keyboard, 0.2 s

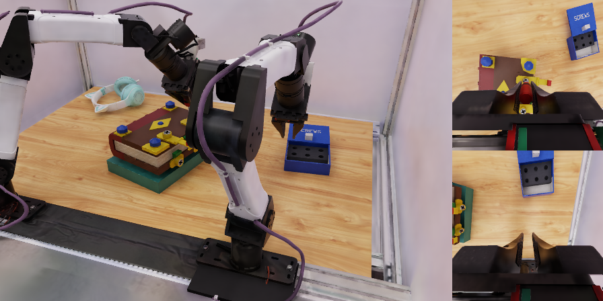R 146 438 811, 18 82 55, 95 -1 -31, 20. L -99 430 973, 38 72 58, 87 -7 -49, 21. Camera 623, 0 52 86, 100 0 0

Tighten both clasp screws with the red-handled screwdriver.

L> a1 w1 x21
